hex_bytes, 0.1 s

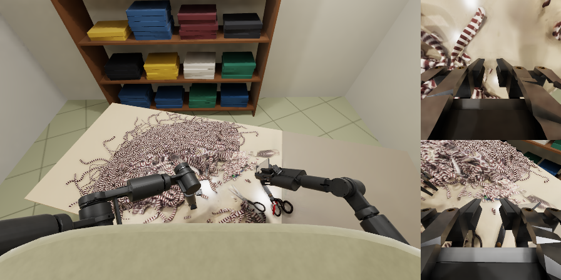R 226 767 424, -48 69 53, 74 1 67, 31. L -103 913 342, 3 100 1, 25 1 -97, 21. Base. Camera 944, -1 77 64, 100 2 0

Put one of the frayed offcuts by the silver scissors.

8008008008008008009767EB802805800800800B80800800800
